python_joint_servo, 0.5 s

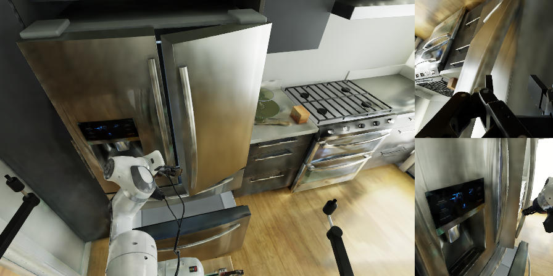R joints -1 -50 9 -151 -40 122 57, 396 -66 335, 44 -60 -67, 64 73 -24, 47. Camera -228 -106 1097, 72 -12 -68, -16 -99 0
arm.servo_j([-0.014, -0.877, 0.164, -2.643, -0.699, 2.128, 1.001])
arm.gripper.move(0.047)

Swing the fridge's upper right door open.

arm.servo_j([-0.188, -0.874, 0.193, -2.509, -0.683, 2.109, 1.212])
